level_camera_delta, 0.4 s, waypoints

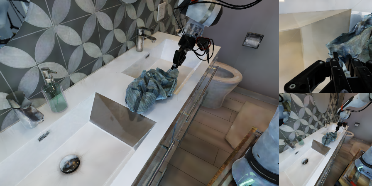R 176 455 710, -42 79 -45, -44 -61 -66, 13. Camera 518, 1 65 76, 100 -1 0

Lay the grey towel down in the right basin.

R497509663520509503487
